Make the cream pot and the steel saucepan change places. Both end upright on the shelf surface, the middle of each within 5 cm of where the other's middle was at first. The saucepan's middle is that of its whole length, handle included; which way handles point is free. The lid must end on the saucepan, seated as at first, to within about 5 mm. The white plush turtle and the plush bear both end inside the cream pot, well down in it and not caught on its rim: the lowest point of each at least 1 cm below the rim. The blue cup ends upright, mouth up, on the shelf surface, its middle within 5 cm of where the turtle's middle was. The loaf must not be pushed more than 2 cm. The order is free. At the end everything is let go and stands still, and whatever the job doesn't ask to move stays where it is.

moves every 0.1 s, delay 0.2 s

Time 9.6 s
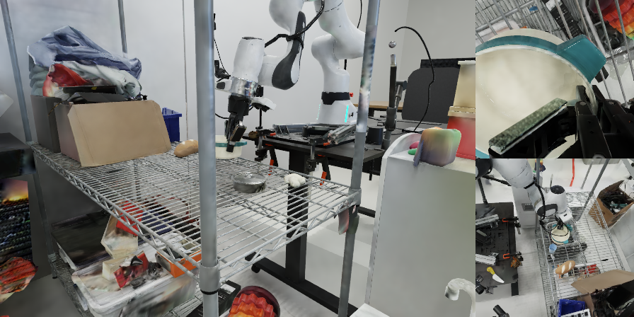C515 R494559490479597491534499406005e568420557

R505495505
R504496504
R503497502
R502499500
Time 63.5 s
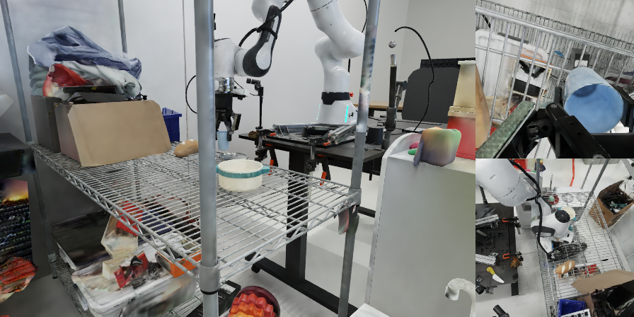C515 R488558530500600500586500450048e560413577

R540477452
R551486441
R557493436503502499490
R557497436503502499490
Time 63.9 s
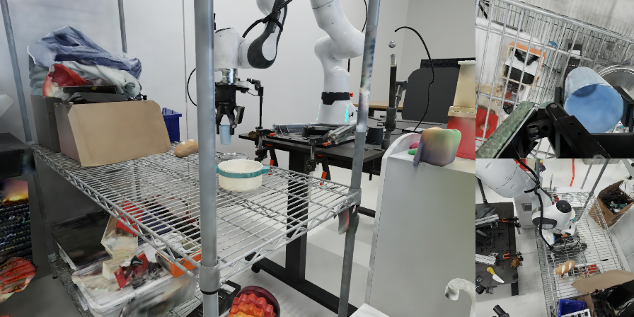C515 R492551519499600498588500452048e564410575

R553498438503503499490
R549498439503503499490
R545498438503503500490
R543500436503503500490
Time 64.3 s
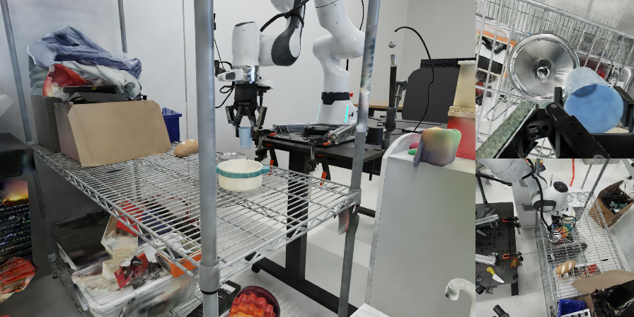C515 R510550498500600497588498452048e570410567

R543504433504503500490
R542507432504503501490
R541509431504502501490
R535518438504502501490
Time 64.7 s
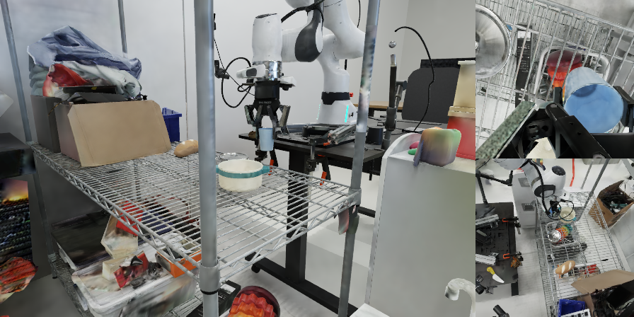C515 R525548479501600497588497452048e575412560

R530526445504503501490
R516539462504503502490
R506549476504503502490
R497547488504503502490
